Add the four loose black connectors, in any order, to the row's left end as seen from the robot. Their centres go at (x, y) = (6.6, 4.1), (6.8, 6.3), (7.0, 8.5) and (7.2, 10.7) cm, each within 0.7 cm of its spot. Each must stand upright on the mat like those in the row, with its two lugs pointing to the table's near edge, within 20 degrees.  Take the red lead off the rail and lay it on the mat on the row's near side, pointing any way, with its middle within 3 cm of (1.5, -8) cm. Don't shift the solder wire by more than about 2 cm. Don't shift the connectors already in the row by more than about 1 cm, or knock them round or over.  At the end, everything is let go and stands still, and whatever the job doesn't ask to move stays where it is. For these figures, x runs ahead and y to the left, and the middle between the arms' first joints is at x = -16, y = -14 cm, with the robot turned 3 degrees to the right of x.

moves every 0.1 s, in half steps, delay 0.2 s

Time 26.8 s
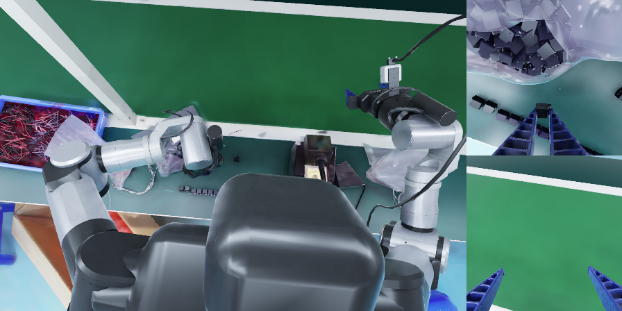C574 R598693359487559580598498517104e603671244 L477736301500600500594500533017e415654284

L452500476500606500490e468482484
L451500474500604500490
L452500476500604500490
L452500476500606500490
L453498477500606500490
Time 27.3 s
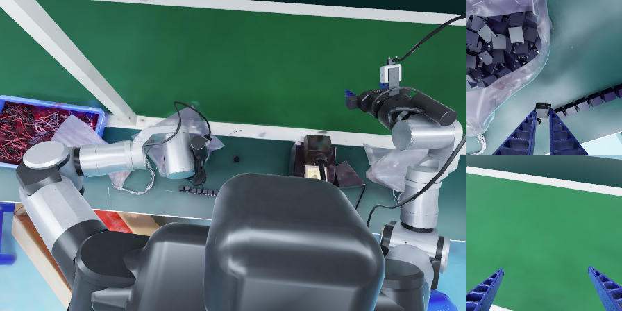C574 R598693359487559580598498517104e603671244 L464736296500600500580500440017e406647281

L455500476501598502490e466476475
L459504478500590500490e470480473
L469516478497568500490
L476524485500548500490
L490526490500524500490
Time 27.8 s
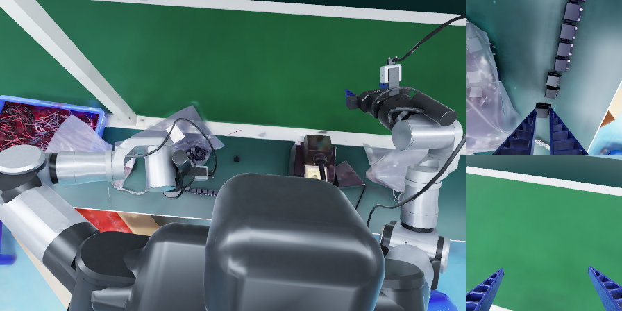C574 R598693359487559580598498517104e603671244 L453737291500600500503500400017e399640276

L495526494
L500522497
L499518496
L500510497
L500504497
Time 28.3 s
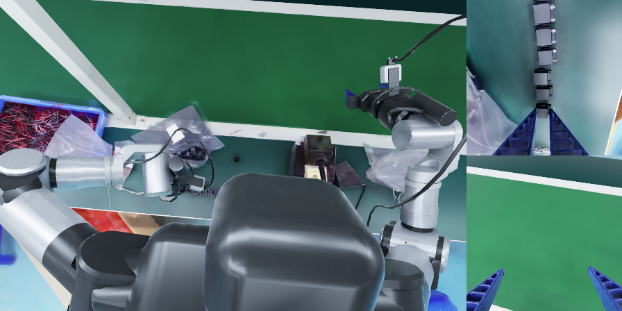C574 R598693359487559580598498517104e603671244 L450742290500600501487500401017e398641275

L502502499500500500514
L503502498500500500509
L500500497500500500506
hold
hold
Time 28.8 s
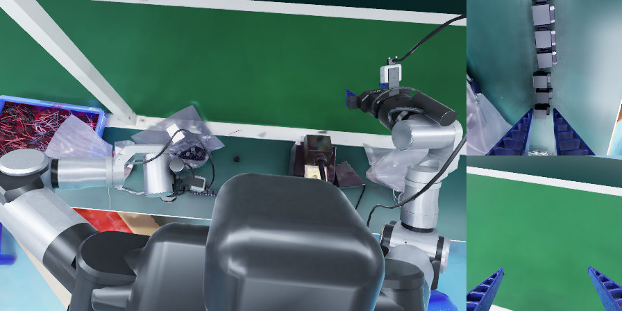C574 R598693359487559580598498517104e603671244 L451743290500600500487500401027e398641275

hold
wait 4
L500494500
L500488500
L501478502
L504472505
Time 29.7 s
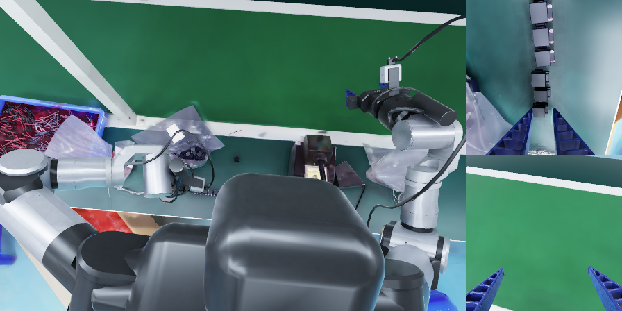C574 R598693359487559580598498517104e603671244 L450742289499600500487500401027e398641275

L526472511
L545474514
L580482527
L599490536
L614494550
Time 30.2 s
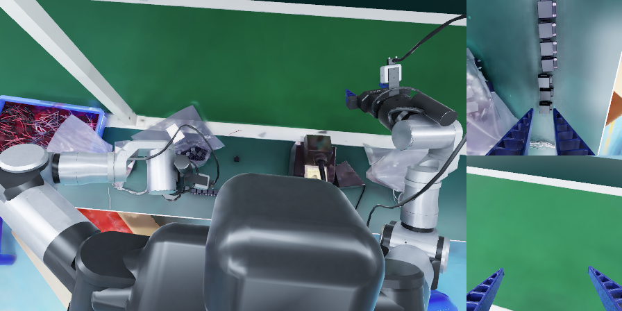C574 R598693359487559580598498517104e603671244 L456737290499600500488500401027e402641278

L615496554
L615496564e607540543
L613498568e608534534
L605500567
L595500567500496500500
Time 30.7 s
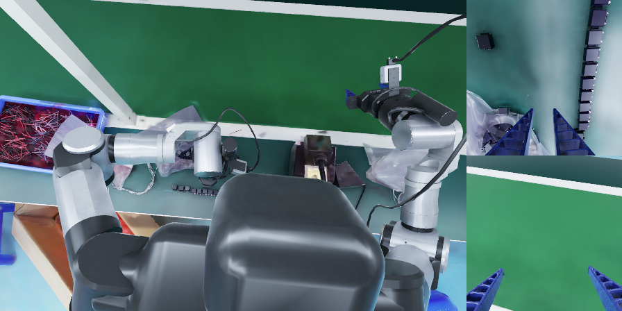C574 R598693359487559580598498517104e603671244 L484736302500600500487500401027e425651291

L568508554
L551516542
L524516522
L510510507
L501506502
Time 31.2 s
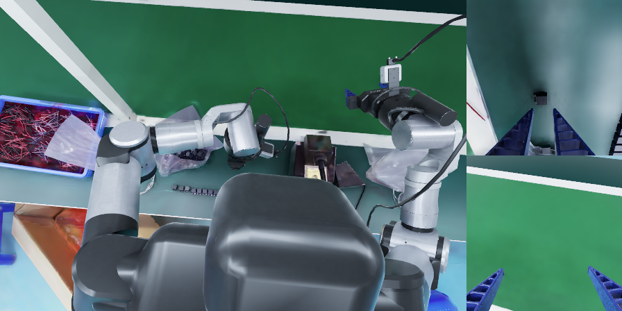C574 R598693359487559580598498517104e603671244 L503738315499600500488500401027e445654295

L504502502
hold
hold
hold
hold
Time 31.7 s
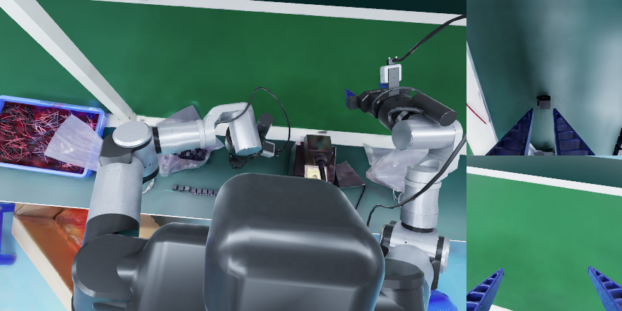C574 R598693359487559580598498517104e603671244 L503739315499600500489500401027e447654295

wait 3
L502506499500494500500
L502514499500488500500
L502516499500492500500
L500516500
L500512500
L497510500
L497504500500500500483
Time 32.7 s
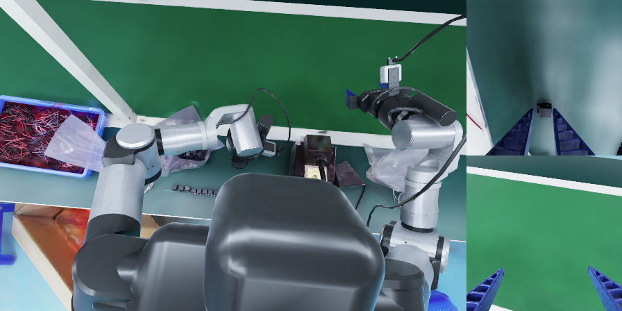C574 R598693359487559580598498517104e603671244 L504742315500600500493500400027e448655294

L497502500500500500483
L499502498500500500490
L499502498500500500492
L497500500500500500492
L497500500500500500492
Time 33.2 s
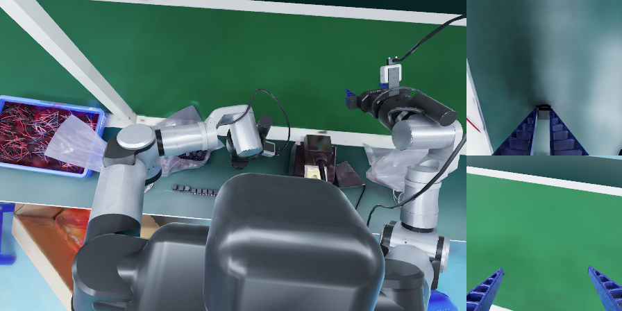C574 R598693359487559580598498517104e603671244 L504743315500600500493500400018e448656294

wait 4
L500496500
L500490500
L500480500
L503472500
L494468495502480499490
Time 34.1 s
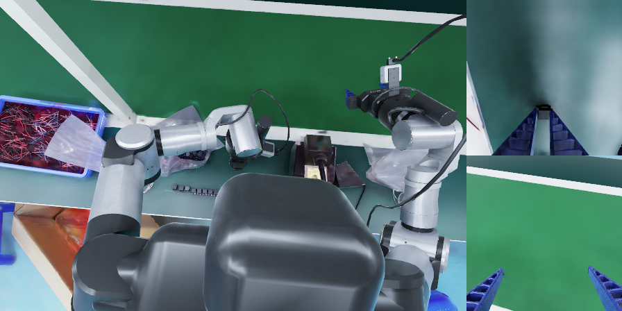C574 R598693359487559580598498517104e603671244 L503742315500600500493500400018e447655294

L480468487500462500490
L461478474500436500490
L449488465499416498490
L436496461499404498490
L433498460500394500490
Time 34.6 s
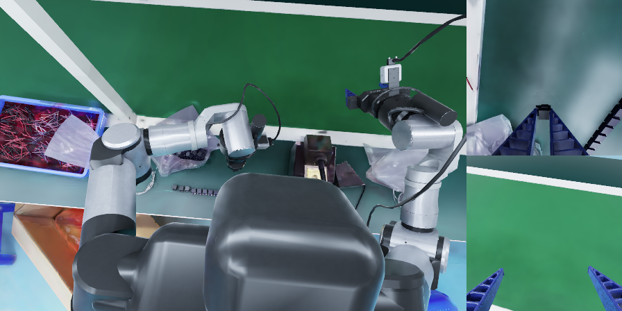C574 R598693359487559580598498517104e603671244 L497736311499600500531500405018e439655293

L430498460500392500490
L431498461502394499490
L428498464502392499490
L428498464499392498490
L425498469499392498490
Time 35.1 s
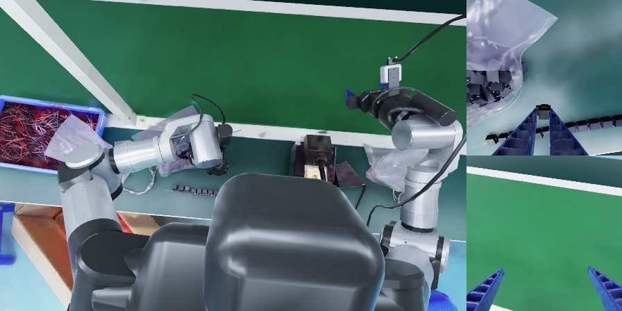C574 R598693359487559580598498517104e603671244 L479736302499600500597501474017e420660282

L424498472500392500490
L425498473500392500490
L425498473502392499490
L427500479502398499490
L431502481500406500490
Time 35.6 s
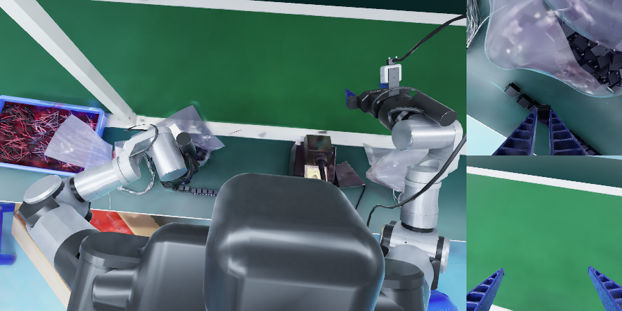C574 R598693359487559580598498517104e603671244 L459736294500600499572501569017e403661264

L446512488500428500490
L461520491502450499490
L482524496502474499490
L493526500500492500490
L501522502
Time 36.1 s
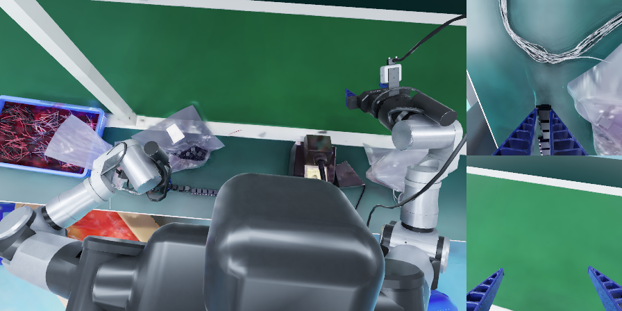C574 R598693359487559580598498517104e603671244 L446739290500600500515500599017e394659249

L500516500
L501508502
L501504502
L500500503500500500514
L500500503500500500509
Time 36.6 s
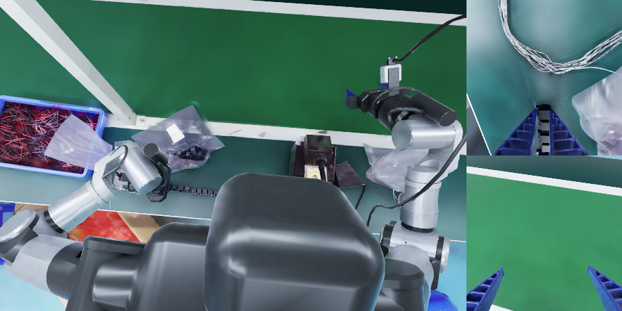C574 R598693359487559580598498517104e603671244 L445743290500600500513500599017e395661247

L501500502500500500506
hold
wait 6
L500494500
L500488500
L501478502
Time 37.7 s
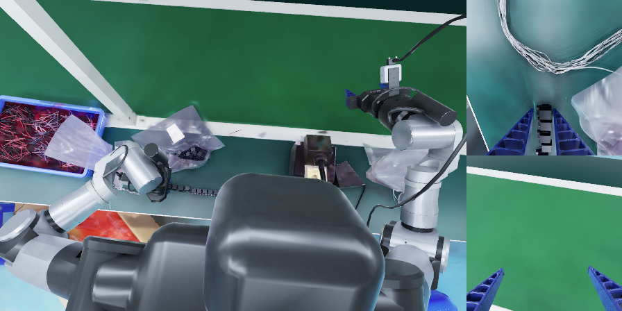C574 R598693359487559580598498517104e603671244 L445743290500600500513500599026e395661248

L500470503
L520464510503496500500
L539460516503494500500
L573462528502490499485
L591466535500484500485
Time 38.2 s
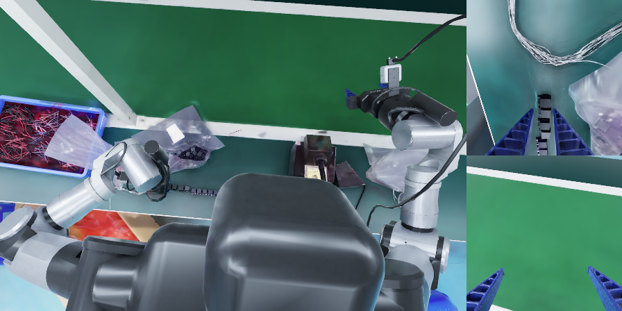C574 R598693359487559580598498517104e603671244 L447737291499600499510501599026e396660251

L603478548502482499491e571526589
L602488556502482499500e575512591
L597496563500482500500
L593498568500480500500
L585500577501478502500
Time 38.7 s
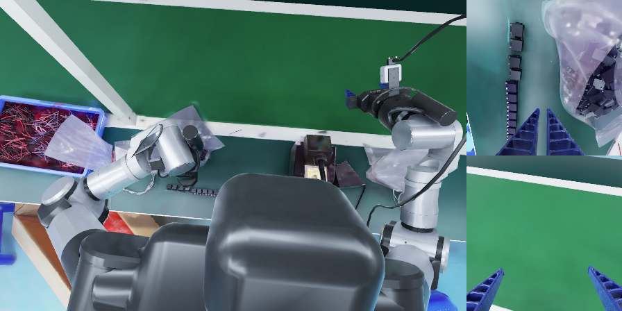C574 R598693359487559580598498517104e603671244 L471731301500600500494500600012e412667269

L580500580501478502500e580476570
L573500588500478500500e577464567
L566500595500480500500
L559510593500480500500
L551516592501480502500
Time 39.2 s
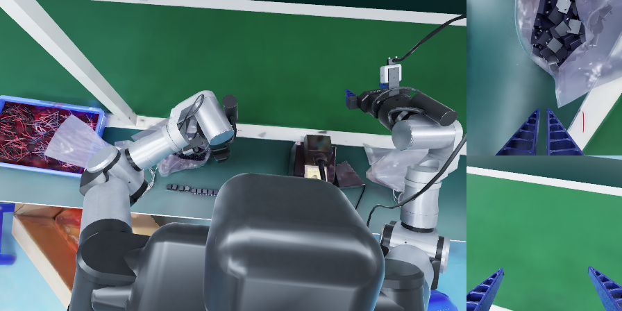C574 R598693359487559580598498517104e603671244 L492731321500600500476501597012e435665285

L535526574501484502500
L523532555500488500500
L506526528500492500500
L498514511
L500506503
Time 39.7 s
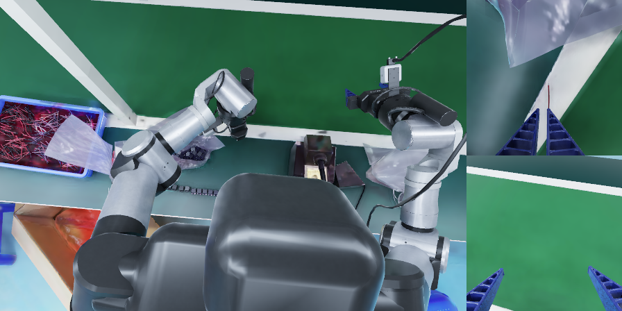C574 R598693359487559580598498517104e603671244 L503737339500600500464500593012e454659292

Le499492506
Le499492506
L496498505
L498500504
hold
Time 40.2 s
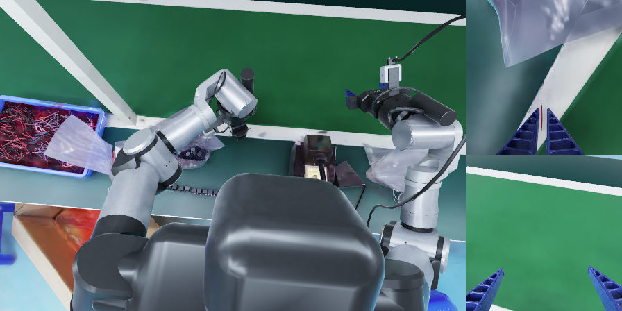C574 R598693359487559580598498517104e603671244 L503738339500600500463500593012e455658292

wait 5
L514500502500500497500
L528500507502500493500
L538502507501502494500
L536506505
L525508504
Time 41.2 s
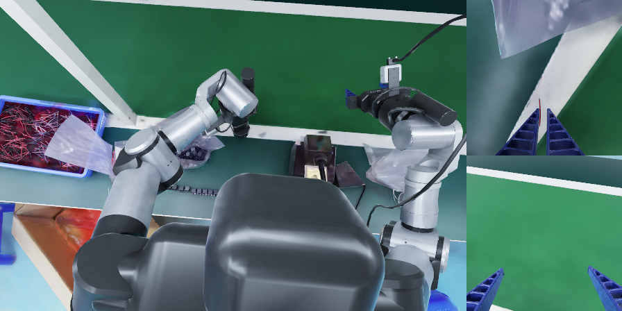C574 R598693359487559580598498517104e603671244 L506738341503600501463500593012e456658292

L511512502
L503512500
L503512498
L500510500
L502508499
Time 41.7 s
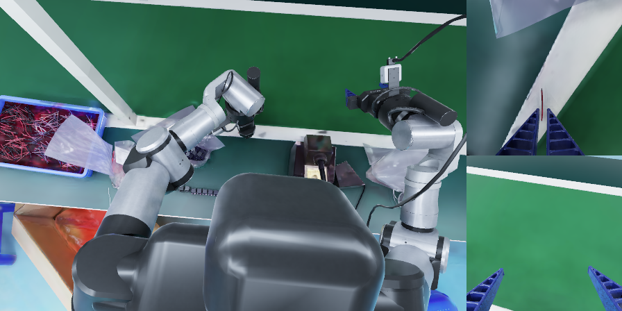C574 R598693359487559580598498517104e603671244 L510740342503600501463501593012e462656292

L502506499e495492506
L502504499e495492506
L494502502
hold
L497502500500500500489
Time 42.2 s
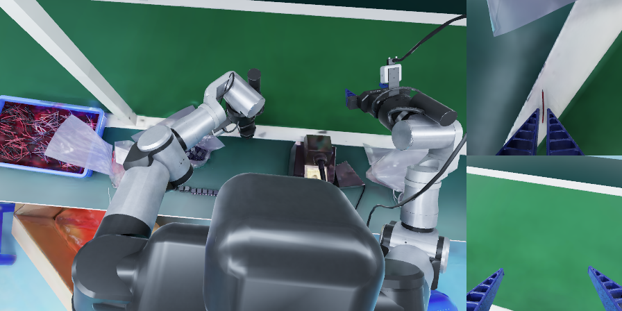C574 R598693359487559580598498517104e603671244 L510742341504600501463501593012e463655293

L497502500500500500489
hold
hold
hold
hold
